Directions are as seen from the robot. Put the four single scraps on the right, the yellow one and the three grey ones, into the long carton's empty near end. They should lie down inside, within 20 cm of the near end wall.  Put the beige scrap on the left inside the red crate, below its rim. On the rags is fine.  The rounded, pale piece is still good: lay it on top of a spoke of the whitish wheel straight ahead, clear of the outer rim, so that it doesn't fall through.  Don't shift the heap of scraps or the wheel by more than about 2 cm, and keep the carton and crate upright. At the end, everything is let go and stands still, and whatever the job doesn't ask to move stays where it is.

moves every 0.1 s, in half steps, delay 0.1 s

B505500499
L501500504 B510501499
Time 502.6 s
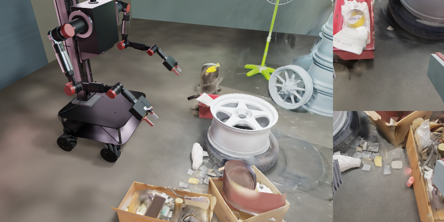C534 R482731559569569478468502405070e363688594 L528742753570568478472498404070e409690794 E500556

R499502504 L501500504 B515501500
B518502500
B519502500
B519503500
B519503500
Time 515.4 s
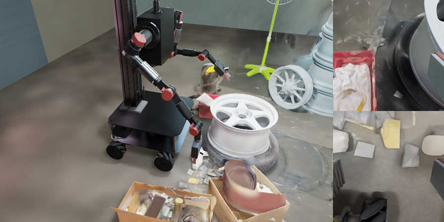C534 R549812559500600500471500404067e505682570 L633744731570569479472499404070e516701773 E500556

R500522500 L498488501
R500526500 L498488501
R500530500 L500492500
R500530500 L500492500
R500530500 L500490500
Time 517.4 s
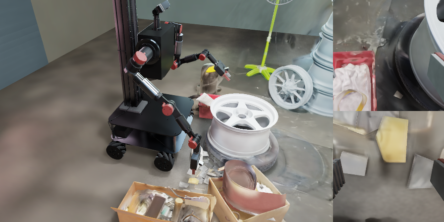C534 R549838560500600500471500404067e505709570 L634743731570569479472499404070e525726773 E500556

R500532500 L500492500
R500530500 L500490500
R500528500 L500490500
R500522500 L498490501
R500520500 L498490501
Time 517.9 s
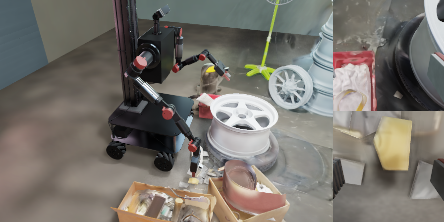C534 R550845560500600500471500404067e505716570 L634744731570569479472499404070e529732772 E500556

R500520500 L500488500
R500520500 L500490500
R500518500 L500492500
R500516500 L500492500
R500514500 L500492500
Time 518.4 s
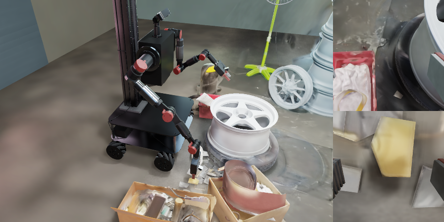C534 R550850559500600500471500404067e505720570 L634743731570569479472499404070e532736771 E500556

R500514500 L498492501
R500512500 L500494500
R500510500 L500494500
R500510500 L500494500
R500512500 L499496498
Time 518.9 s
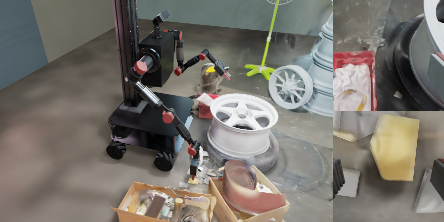C534 R549853560500600500471500404067e505723570 L634743731570569479472499404070e535738771 E500556

R500510500
R500510500
R500510500
R501510502
R501510502
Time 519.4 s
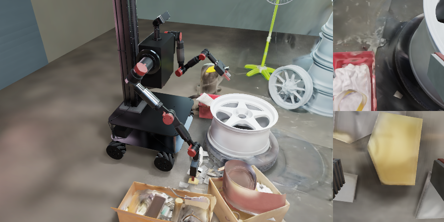C534 R549855560500600500471500404067e505726570 L634743731570569479472499404070e537740770 E500556

R500510500
R500510500
R500506500
hold
hold
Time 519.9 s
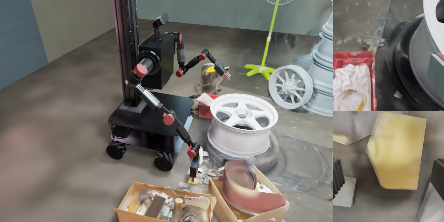C534 R549857560500600500471500404067e505727571 L634743731570569479472499404070e538742770 E500556

hold
hold
hold
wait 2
R501508497
R501516496
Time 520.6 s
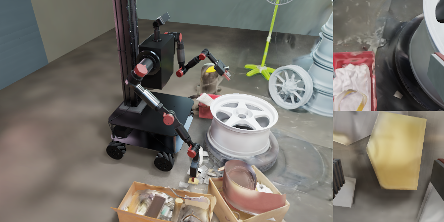C534 R549857560500600500471500404067e505728571 L633742731570569479472499404070e539742769 E500556

R500520494
R500520494501502497500
R500518494
R501512496 L501496502
R499512498 L500496500
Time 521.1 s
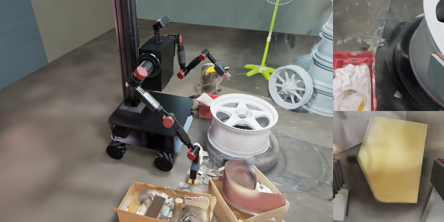C534 R550861559501600500471501404067e505732570 L634743731570569479472499404070e541745769 E500556

R502514499 L500494500
R500512500 L500496500
R500510500 L500496500
R500508500 L498496501
R500506500 L500496500
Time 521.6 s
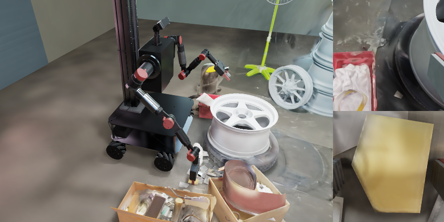C534 R550864558501600500471501404067e505734570 L634743731570569479472499404070e543747768 E500556

R499504498 L500496500
R500502500501500502463
R500502500500500500463
R500502500500500500472
R500500500500500500484
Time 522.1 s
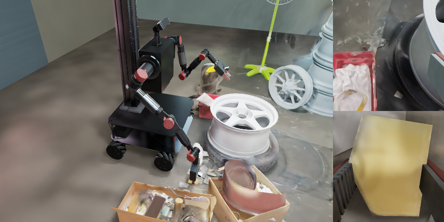C534 R550865558501600500470501404043e505735570 L634742731570569479472499404070e544747768 E500556

R502500499500500500489
R500502500500500500489
R500502500500500500489
R500494500
R500486500
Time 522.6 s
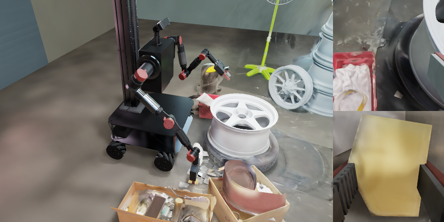C534 R550865558501600500470501404042e505735570 L633742731570569479472499404070e545747768 E500556

R500476500
R500472500
R500482500
R500494500
L500506500
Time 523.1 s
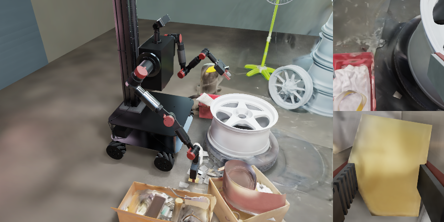C534 R550860558501600500471500404042e505730570 L633741730569569478471499404070e542743769 E500556

L500506500
L500506500
hold
hold
hold
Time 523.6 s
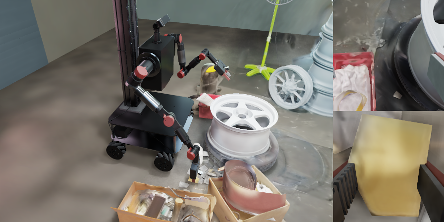C534 R550860558501600500471501404042e505731570 L633742730570569478471499404070e541744769 E500556

hold
R499498503e498500501
R496500506504500501490e491506497
R488502510509502501490e480512490
R483500514513506500490e466520486
R479496513515508500490e451526478
R470494503517508501490e448524475
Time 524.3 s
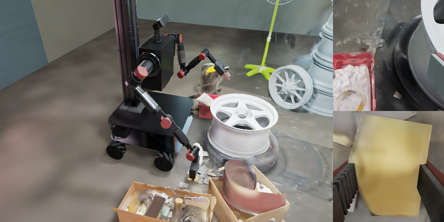C534 R549860561502600507469508405042e499734568 L633742730570569478471499404070e541744769 E500556

R467486494517508501490e443524472
R463474482516508499490e430526470
R453466471516508499490e419524471
R446456456514506498490e415520470
R441446445510504497490e409516470
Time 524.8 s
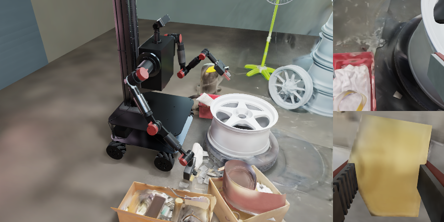C534 R539853558504597523463523410042e481740561 L633742730570569478471499404070e541744769 E500556

R433438435506504498490e406510469
R427428429503502497490e406502469
R422422426499498498490e409496470
R418418427496496499490e414490473
R420416433494494500490e421486475
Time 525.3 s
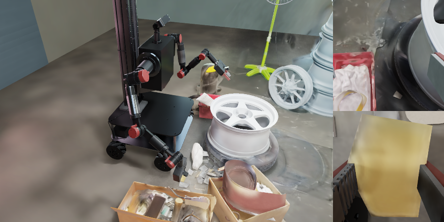C534 R522835541507596526463527411042e458742553 L633742730570569478471499404070e541744769 E500556

R422418441494492502490e428482477
R429424449492492502490e438480478
R439432459492492502490e446482482
R448444468492492502490e457482484
R462458479495494504490e469486489
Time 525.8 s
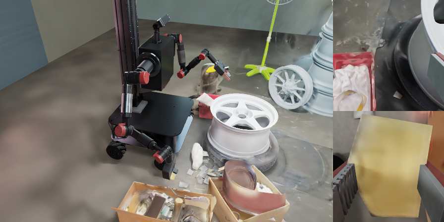C534 R504815528504598521469522407042e441738548 L633742730570569478471499404070e541744769 E500556

R475476487497496503490e484492495
R489490493e491496499
R497496497
hold
hold
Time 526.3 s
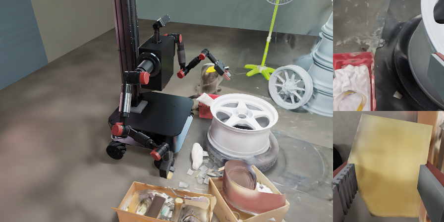C534 R500811526503598520471520406042e436736546 L633742730570569478471499404070e541744769 E500556

hold
R481508492e485494499
R433528469e451480492
R379546438499500498490e415458485
R341544408495502497490e398438478
R328528393489502499490e402428475
R348510397485502500490e424430478
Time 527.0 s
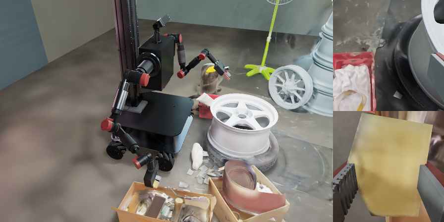C534 R474820511504598518473518406042e421728543 L633742730570569478472499404070e541744769 E500556

R402500428490502501490e455452485
R461496470e485480492
R494496494
hold
hold
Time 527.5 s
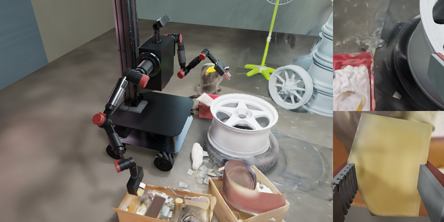C534 R456820500504599512471513405042e411720541 L634742730569569478471499404070e541744769 E500556

hold
R501514496497502499490e503504503
R507550489494502494490e515518508
R510586484491502490490e530534514
R507608483487502492490e539542517
R501610485484502495490e543542517
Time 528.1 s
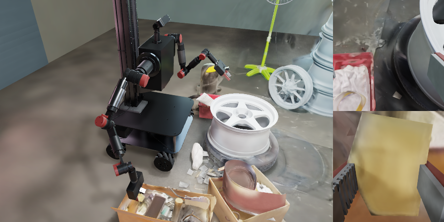C534 R456833496508599506471508405041e415723542 L634742730569569478471499404070e541744769 E500556

R497592490485500499490e538534515
R496556495489498499490e526522508
R499520496e509508503
hold
hold
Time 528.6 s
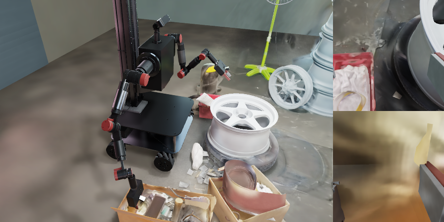C534 R455849494510599497471500404041e422730545 L634742730569569478471499404070e541744769 E500556

hold
hold
R500500500500500500520
R501500502500500500520
R500500500500500500513
hold
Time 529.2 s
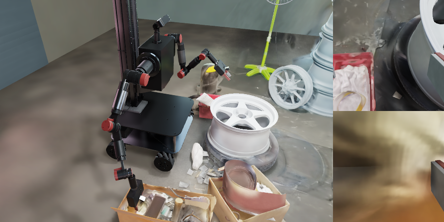C534 R456849494510599497471500404060e422730545 L634742730569569478471499404070e541744769 E500556

hold
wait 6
R508486499502502499500e497496497
R525454498506504498500e487486492
R535416499512502498500e478476484
R534386495513502500500e472466480
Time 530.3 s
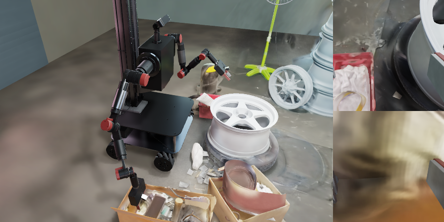C534 R460843494511599500470504405061e420728544 L634742730569569478471499404070e541744769 E500556

R526378496509502503500e472464480
R512394498504500507500e475468483
R503432501502498508500e486478488
R498474501e496490493
R500494500
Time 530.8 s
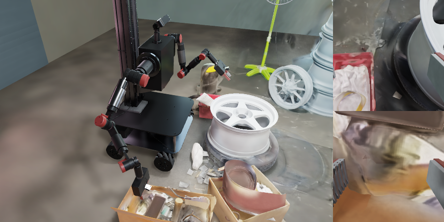C534 R465818494509599506469508405061e415722540 L634742730569569478471499404070e541744769 E500556

hold
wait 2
R523504524504500499500e509514508
R585510575510500499500e541546523
R654504625513498500500e580574539
R689482641510496499500e608582547
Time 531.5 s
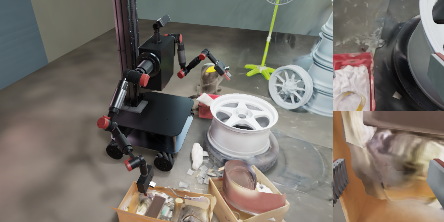C534 R476819504507599510468512406061e420726542 L634742730569569478471499404070e541744769 E500556

R677460619e609566545
R620462572499498496500e578540532
R549482528e532514515
R506498506
hold
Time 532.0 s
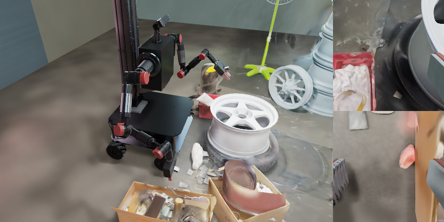C534 R508813525509599513471515405061e440739550 L633742731570569478472499404070e541744769 E500556

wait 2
R506512505501504502500e509502503
R521544514501510504500e527510512
R541582529499514504500e547518523
R555610548498514507500e565522534
R560624563494512508500e580522540
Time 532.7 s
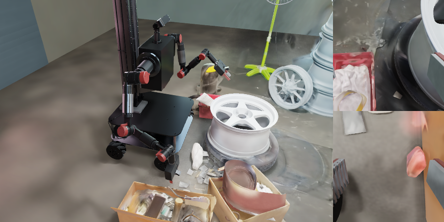C534 R511823528507599513464514408061e444741552 L633742730570569478471499404070e541744769 E500556

R562620568490508507500e585518542
R558606570487502506500e585512542
R553584561487496504500e579506538
R542558545489494504500e564500528
R528532527492496501500e539498517
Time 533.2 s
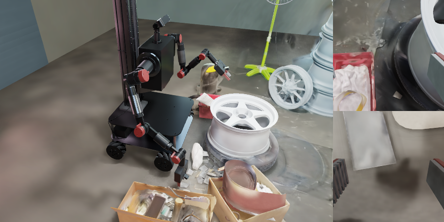C534 R526854545500600502458502409061e465745563 L633742730570569478471499404070e541744769 E500556

R512510511e515498508
R505500503
hold
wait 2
R501510497
R504520499
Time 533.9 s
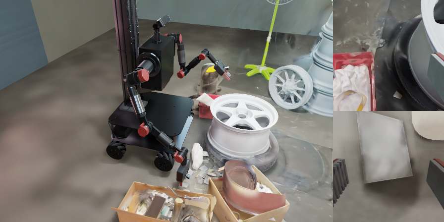C534 R528856548500600500459500409061e470745565 L633742730570569478471499404070e541744769 E500556

R504514501
R504512501
R504516499
R504516501501502502500
R503508501
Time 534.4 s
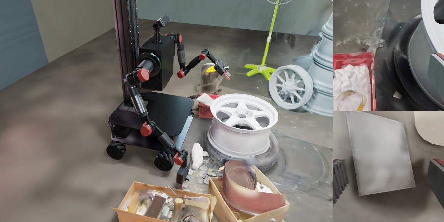C534 R529861548500600500458500409061e474744565 L633742730570569478471499404070e541744769 E500556

R504508499
R502512499
R501508502
R501506502
R502506499
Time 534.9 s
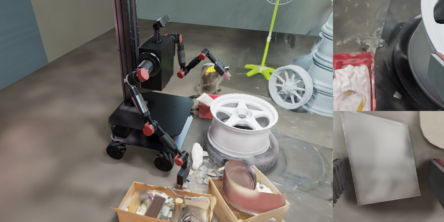C534 R529864548499600500458500409061e478743565 L633742730570569478471499404070e541744769 E500556

R502504499
R502502499
R500502500500500500468
R500500500499500498468
R500498500499500498477
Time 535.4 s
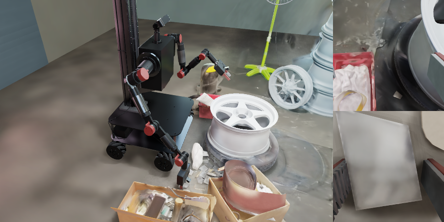C534 R529865548499600500458500409046e480743565 L633742730570569478471499404070e541744769 E500556

R501500502500500500488
R501500502500500500489
R502498499500500500489
R500500500500500500490
R500492500
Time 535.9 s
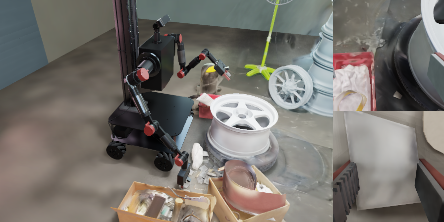C534 R529865548500600500458500409039e479743565 L633742730570569478471499404070e541744769 E500556

R500486500
R500478500
R497474499
R497484499
R498496501
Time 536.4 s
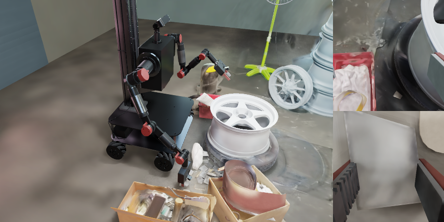C534 R531860548501600500459500409039e475744565 L633742730570569478471499404070e541744769 E500556

hold
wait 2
R496498499e497500499
R489490499504502501490e484502497
R480478498510504499490e471504495
R472466490512506498490e454506494
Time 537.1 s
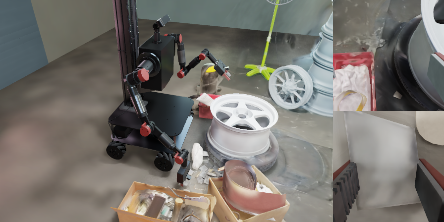C534 R529858548501600502458502409039e471745565 L633742730570569478471499404070e541744769 E500556

R457454482513508500490e443504491
R450440474512506498490e434504490
R442430464511506496490e427500490
R434418456510504497490e425496488
R428410452506502498490e422492487
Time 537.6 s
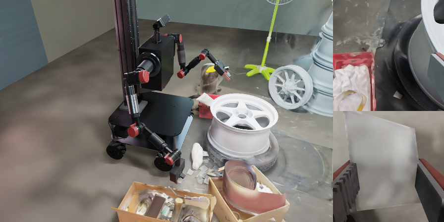C534 R517843541503599513453513413039e456745563 L633742730570569478471499404070e541744769 E500556

R425406450503500497490e425488488
R427408454501496497490e431486488
R430414459497494499490e440484490
R439426467496494499490e449484491
R453444479e464488493
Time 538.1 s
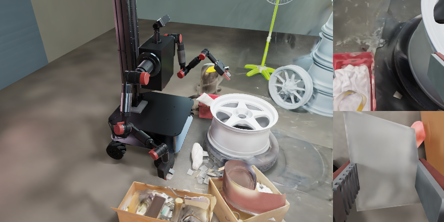C534 R499819530505599514456515412039e439743560 L633742730570569478471499404070e541744769 E500556

R473468488e481492493
R490488495e494496495
hold
hold
hold
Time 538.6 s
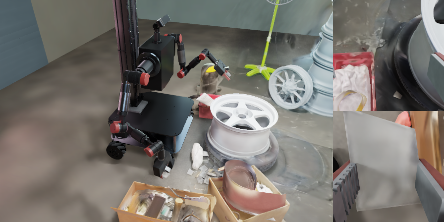C534 R494813527505599513456514411039e432740558 L633742730570569478471499404070e541744769 E500556

hold
R477508488500498500490e485492492
R420526452e447472477
R355536408e409444460
R323524378492502502490e398424450
R336502374488504502490e412422454
R390492411490504501490e446442469
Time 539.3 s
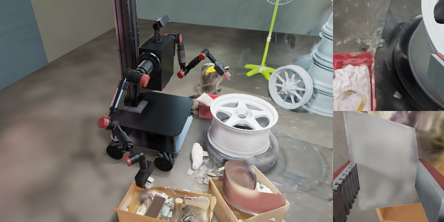C534 R464819508504599511457512410039e417730552 L633742730570569478471499404070e541744769 E500556

R456494461494502500490e477474486
R492498494
hold
hold
hold
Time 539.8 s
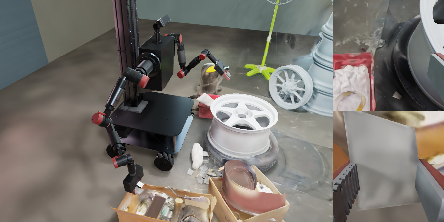C534 R453818499505600507455508411039e410724548 L634742730569569478471499404070e541744769 E500556

R504510501e505502496
R515534499501498496490e513506494
R522562497499498492490e521512493
R523580493495498491490e529516491
R517588488492498494490e532518490
R506586479489500497490e534516489
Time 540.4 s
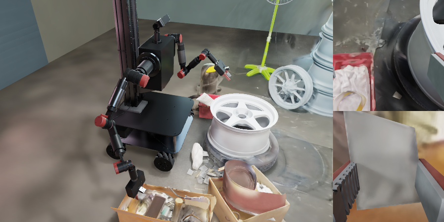C534 R457833499509599505458509410039e414726547 L634742730569569478471499404070e541744769 E500556

R495574472487500500490e532514490
R489554472488500502490e525510492
R491530480492500501490e513506496
R497510490e504500499
hold
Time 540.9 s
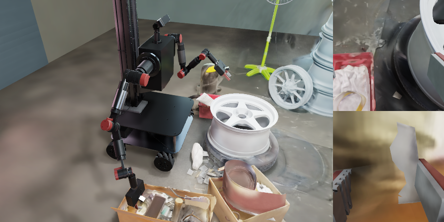C534 R456847494509600497458501409039e421729545 L634742730569569478471499404070e541744769 E500556

hold
hold
hold
R500500500500500500520
R500500500500500500520
R500500500500500500513
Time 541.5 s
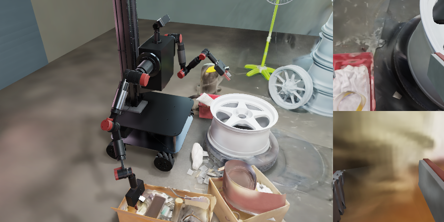C534 R456847493509599496458501409051e421729545 L634742730569569478471499404070e541744769 E500556

hold
hold
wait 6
R509488501502496499500e496496499
R532458507506486500500e491488492
R550422513509474501500e486480483
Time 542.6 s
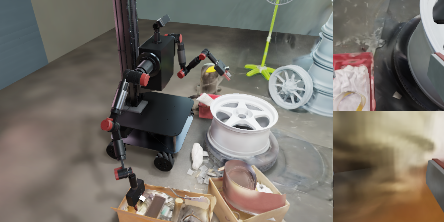C534 R457845494510600498461502408059e420728544 L634742730569569478471499404070e541744769 E500556

R551398515509468503500e484474478
R536394520511466507500e486472475
R518406517507470510500e489474478
R507438510502480508500e493484485
R499476504501492504500e496494495
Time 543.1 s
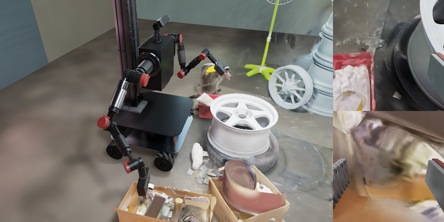C534 R468821498505600507487508401059e418723539 L634742730569569478471499404070e541744769 E500556

R498496501
hold
hold
hold
R524500522502490499500e510512505
R588500570508464498500e545540515
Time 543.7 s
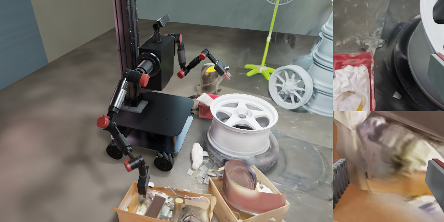C534 R468820498503600508490508401059e419724539 L634742730569569478471499404070e541744769 E500556

R656488618512436492500e588566524
R689464628509424489500e615570530
R672446608503430489500e616554527
R616454567499454492500e583532517
R548480526499484496500e536512507
